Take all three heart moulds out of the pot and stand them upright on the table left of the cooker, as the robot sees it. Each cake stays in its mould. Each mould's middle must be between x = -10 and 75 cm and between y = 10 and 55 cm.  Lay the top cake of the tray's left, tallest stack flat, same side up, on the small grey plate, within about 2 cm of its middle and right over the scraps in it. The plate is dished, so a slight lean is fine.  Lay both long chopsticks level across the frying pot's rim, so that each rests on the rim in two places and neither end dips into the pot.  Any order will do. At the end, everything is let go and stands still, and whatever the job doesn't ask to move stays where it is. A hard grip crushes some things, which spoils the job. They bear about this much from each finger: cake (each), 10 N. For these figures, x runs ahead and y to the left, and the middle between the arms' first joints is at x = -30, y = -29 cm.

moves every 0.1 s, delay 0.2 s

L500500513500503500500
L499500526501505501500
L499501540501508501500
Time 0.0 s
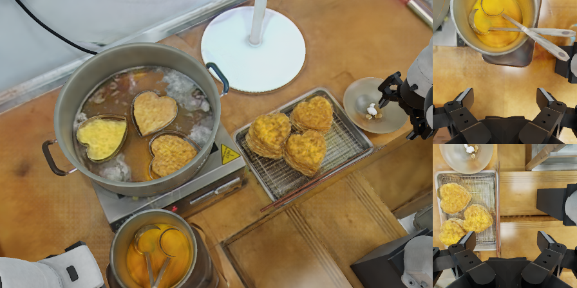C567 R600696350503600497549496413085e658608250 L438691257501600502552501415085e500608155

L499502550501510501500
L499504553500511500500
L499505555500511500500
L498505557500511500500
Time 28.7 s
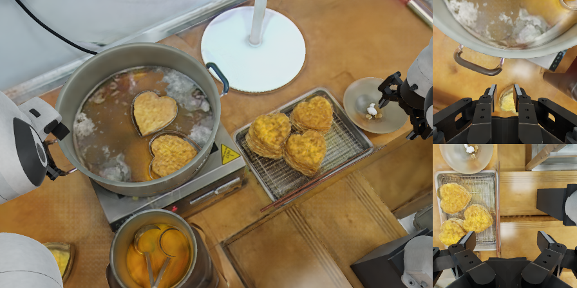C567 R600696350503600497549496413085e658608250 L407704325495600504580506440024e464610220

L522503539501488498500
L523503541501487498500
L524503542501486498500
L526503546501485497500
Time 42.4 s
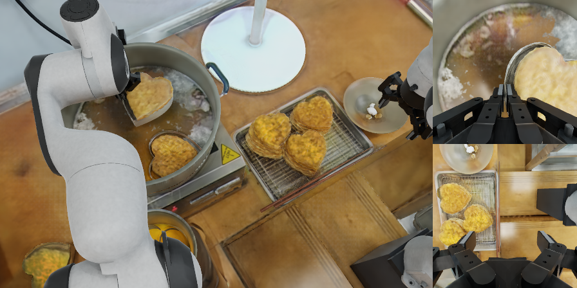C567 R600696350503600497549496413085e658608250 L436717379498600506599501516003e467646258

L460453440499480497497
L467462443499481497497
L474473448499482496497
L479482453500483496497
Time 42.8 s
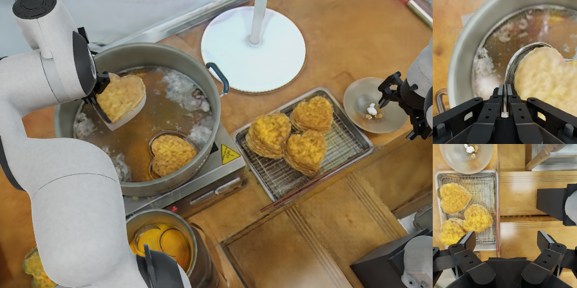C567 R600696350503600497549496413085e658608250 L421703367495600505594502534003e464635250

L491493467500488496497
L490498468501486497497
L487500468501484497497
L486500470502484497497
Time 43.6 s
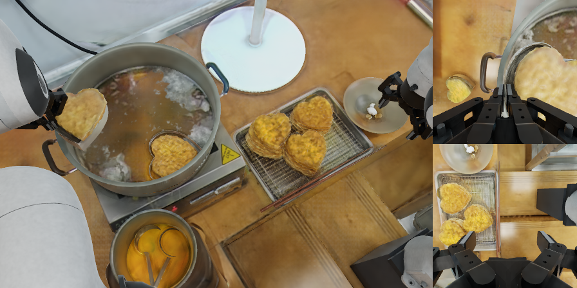C567 R600696350503600497549496413085e658608250 L405695346495600500578504563003e463622238

L480504470504481498497
L484503474504483499497
L481504472504482499497
L479504471504481499497
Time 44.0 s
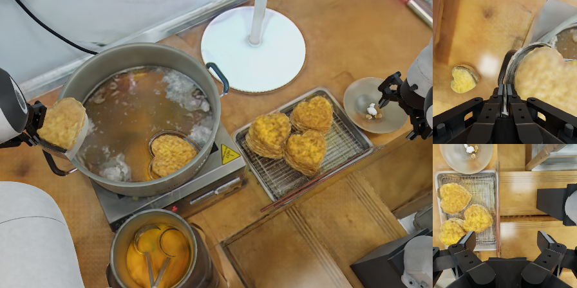C567 R600696350503600497549496413085e658608250 L397695336495600499564504577003e462619234

L483503475504484499497
L480503473504482499497
L479503471505481499497
L482503476505483499497
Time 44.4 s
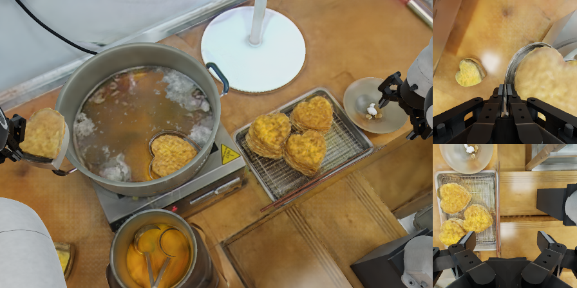C567 R600696350503600497549496413085e658608250 L389696328494600498549505587003e461617231

L480506474505482500497
L479509472504480500497
L484510478504483500497
L484517478504483499497
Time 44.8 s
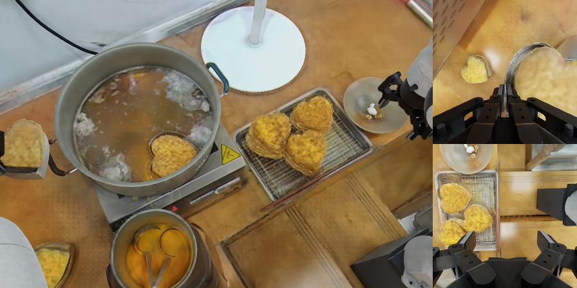C567 R600696350503600497549496413085e658608250 L382696319494600497532505595003e460615228

L484524479505482500497
L487525483505484500497
L491534487505485500497
L495540492505486499497
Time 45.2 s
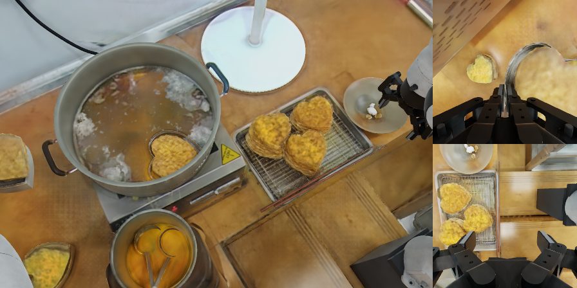C567 R600696350503600497549496413085e658608250 L375700311494600496515505599003e459615227

L496547496505486499497
L497540499504490500497
L498542502504491500497
L499544504504492500497
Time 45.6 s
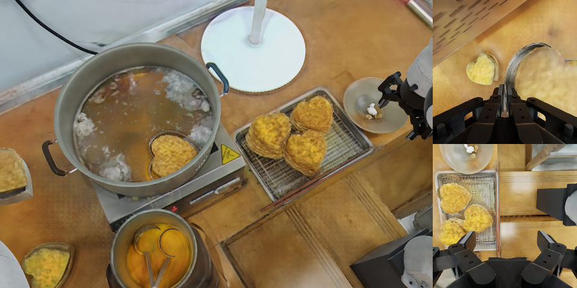C567 R600696350503600497549496413085e658608250 L373710307494600496501505600003e458615227

L500549506505492500497
L500541505504493501497
L500543505504493501497
L501545506504493501497
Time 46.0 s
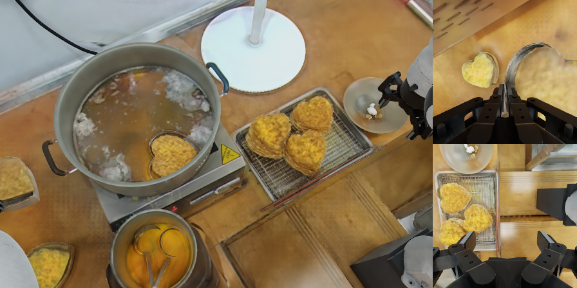C567 R600696350503600497549496413085e658608250 L372722306494600495494504600003e457618231

L501549507505492500497
L502541507504494500497
L502543506504493500497
L501545506504493501497
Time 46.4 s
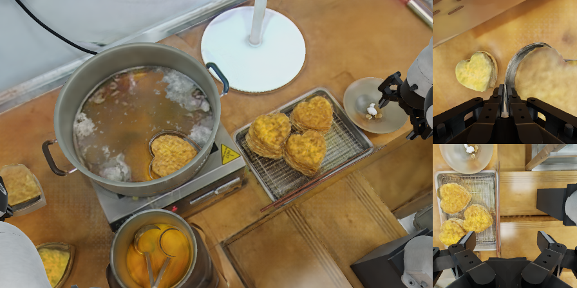C567 R600696350503600497549496413085e658608250 L372734306494600495487504599003e456622235

L501549506505492501497
L500541505504493501497
L500543505504493501497
L499545505504493501497
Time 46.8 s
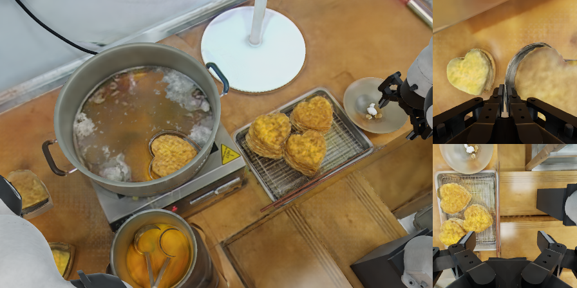C567 R600696350503600497549496413085e658608250 L373748306494600495481504598003e454627240

L499549506504492500497
L498541505504494500497
L497544506504496500497
L496545507504497501497
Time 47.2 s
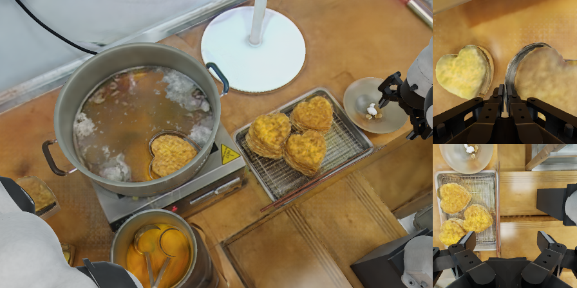C567 R600696350503600497549496413085e658608250 L373759305494600494475504597003e453633244

L495547508504497501497
L495541508504498501497
L495538508504498501497
L495533509504499501497
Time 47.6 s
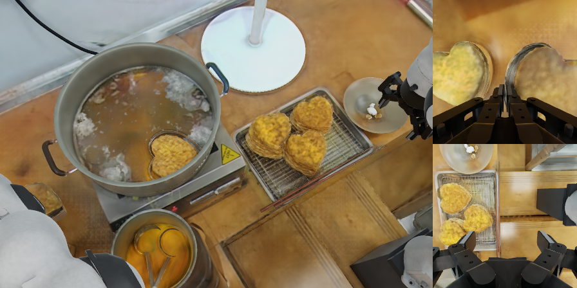C567 R600696350503600497549496413085e658608250 L374769305494600494473504596003e451638248

L495529509504499501497
L495526509504499500497
L495519508505499500497
L495517507505499500497
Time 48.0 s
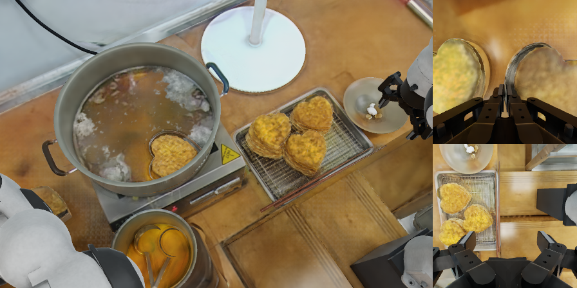C567 R600696350503600497549496413085e658608250 L374778305494600494473504596003e449643250

L495515507505499501497
L496515506504500501497
L496515507504500500497
L497516507504500500497
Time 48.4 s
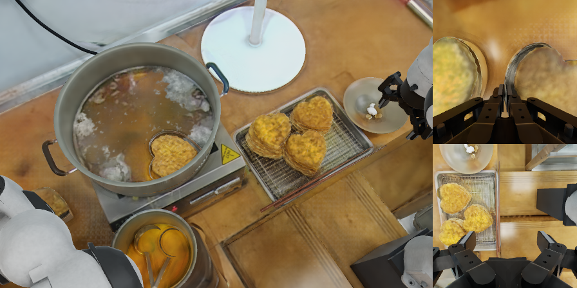C567 R600696350503600497549496413085e658608250 L373782305494600494472504596003e448646251

L496516507504500500497
L496514506504500501497
L496511506504500501497
L496508506504500500497
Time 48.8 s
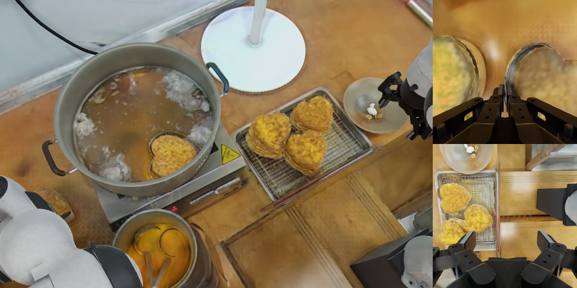C567 R600696350503600497549496413085e658608250 L373785306494600494472504596003e447648252

L497506506504500500497
L497505506504500500497
L497506505504500500497
L498506504504500500497
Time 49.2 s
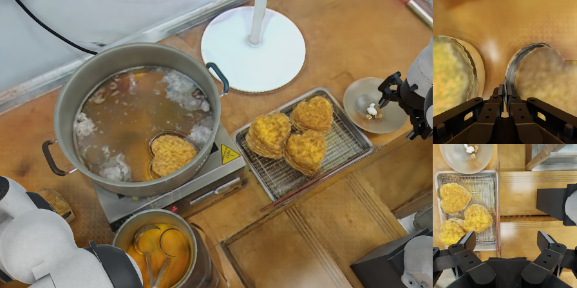C567 R600696350503600497549496413085e658608250 L373786306494600494472504596003e447649252

L498505502
L499503501
hold
hold
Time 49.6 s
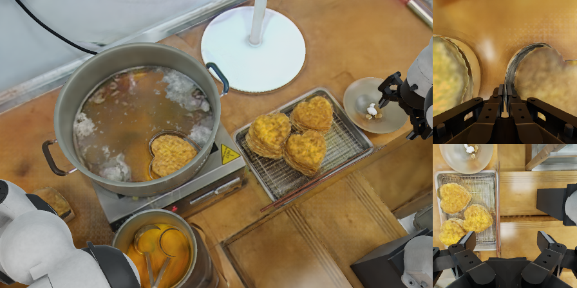C567 R600696350503600497549496413085e658608250 L372787307494600498472500596003e446650252

hold
hold
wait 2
L500499499499500500514
L500499499499500500508
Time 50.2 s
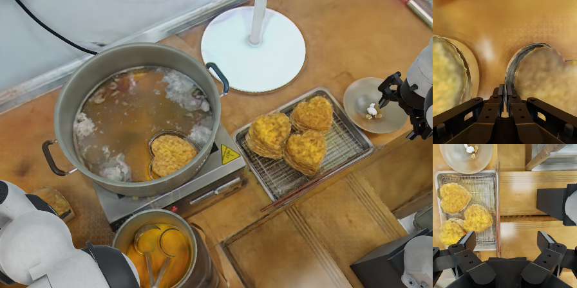C567 R600696350503600497549496413085e658608250 L372787307494600498472500596003e446650252

L500499499499500500507
hold
L501500497
L501500497
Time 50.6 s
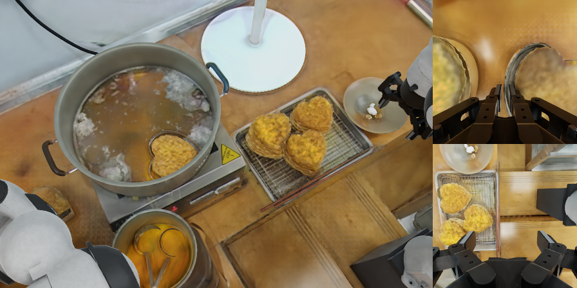C567 R600696350503600497549496413085e658608250 L372787308493600499472500596011e446650252

L501500497
L501500497
L501500497
L501500497
L501500498
L502489499
L503477500
L503466500
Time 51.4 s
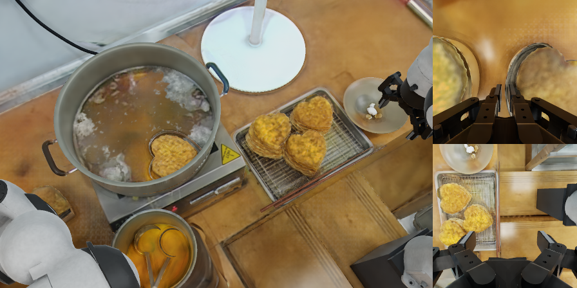C567 R600696350503600497549496413085e658608250 L372787307494600498472500596011e446650252

L504457500500501500500
L505445497499505498500
L506436494498508497500
L505426493498512496513
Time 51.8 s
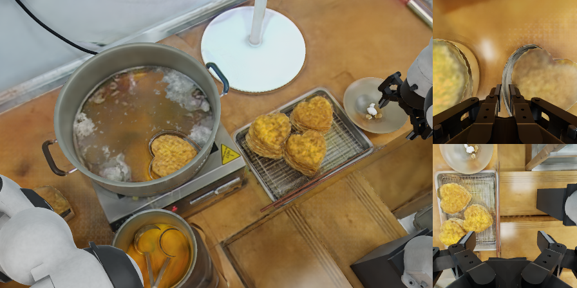C567 R600696350503600497549496413085e658608250 L372780309493600498473501596011e448646251

L505420492497515496513
L505417491497516496510
L506416491497517496500
L506417492497517496500
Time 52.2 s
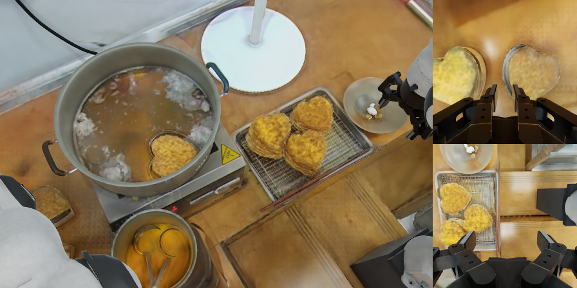C567 R600696350503600497549496413085e658608250 L371760309496600496483503599023e450636246

L505418494497517496500
L503419496497517496500
L501420497497518497500
L508423501497519497500
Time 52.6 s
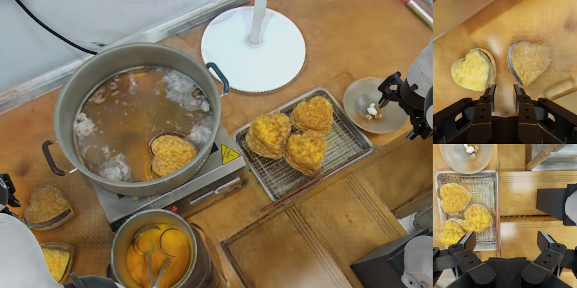C567 R600696350503600497549496413085e658608250 L373735308501600493499507600023e453625237

L515426504497520496500
L526444509497519496500
L535462513498518496500
L541477516498517497500
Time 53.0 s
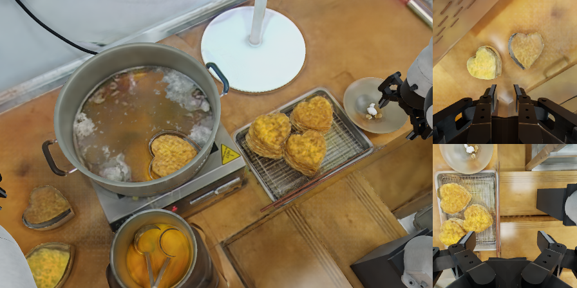C567 R600696350503600497549496413085e658608250 L376712308504599491517509598023e456619232

L531489511498512498500
L531495511498511499500
L532497510499511498500
L538498512499512498500
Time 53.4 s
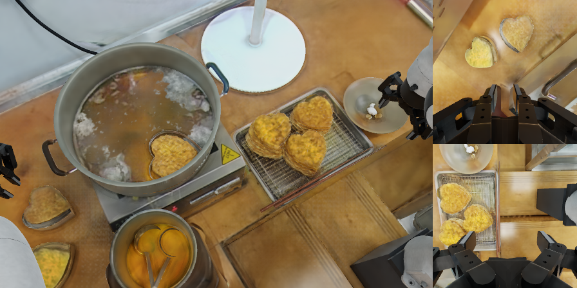C567 R600696350503600497549496413085e658608250 L387705313507599488530509595023e459617230

L532497508500509498500
L535497508500509498500
L537498508500510498500
L542498509500511498500
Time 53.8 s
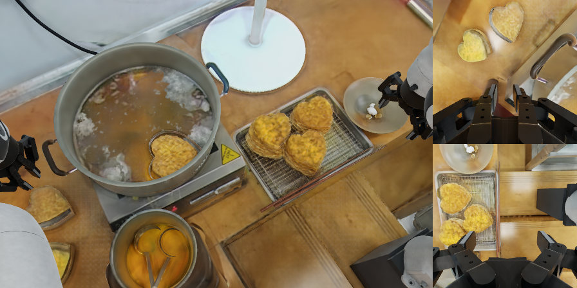C567 R600696350503600497549496413085e658608250 L398705318509599487539509592023e461617231

L534498506500509498500
L536498506500510498500
L537498507500510498500
L542499509500511497500
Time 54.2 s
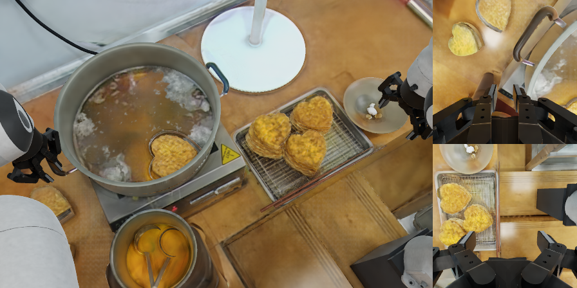C567 R600696350503600497549496413085e658608250 L409705322510598485546508588023e464616231

L534498506500509498500
L536499507500509498500
L537498508500510498500
L542498510500511497500
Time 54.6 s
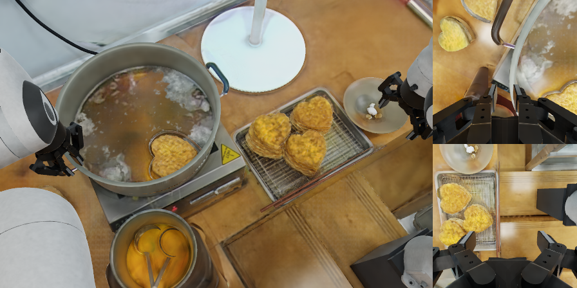C567 R600696350503600497549496413085e658608250 L420705326511598484554508584023e466616232

L534498508500509497500
L535498509500509497500
L536499511501510497500
L540500514501511496500
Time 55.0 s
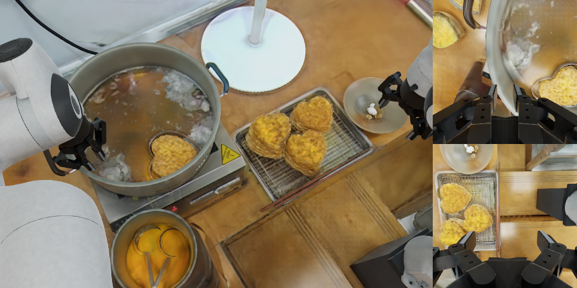C567 R600696350503600497549496413085e658608250 L431706329512597482561507579023e469616233

L533499512501509497500
L532508512500509496490
L531517511500509496490
L533526512500511495492
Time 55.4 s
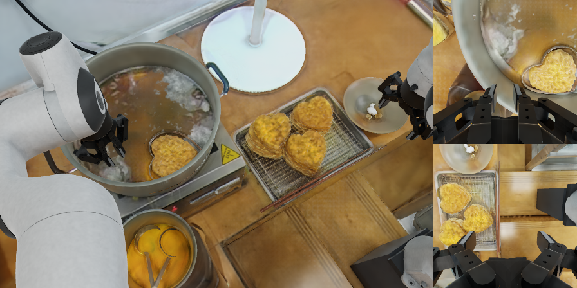C567 R600696350503600497549496413085e658608250 L442707332513597480568506573022e471616234

L526523511501508496500
L519530508502507496500
L512535506503506496500
L509539503503506496500
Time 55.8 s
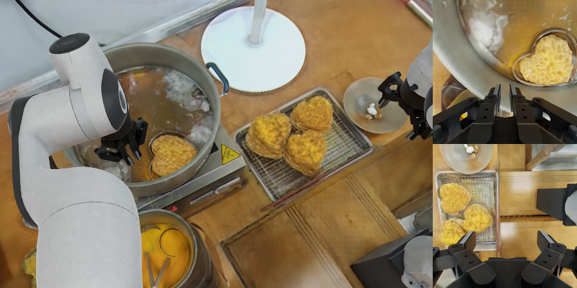C567 R600696350503600497549496413085e658608250 L451712333514596476574506567013e473618236

L508537502503505496500
L507533502503504496500
L506527503504503497500
L505522503504503497500
